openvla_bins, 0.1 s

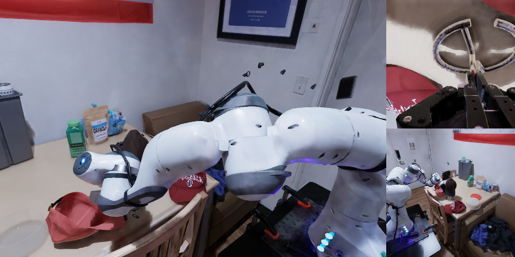R -235 248 911, 23 45 87, -90 -24 36, 9. Camera 691, 7 -90 -43

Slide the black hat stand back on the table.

122 123 136 129 115 122 0
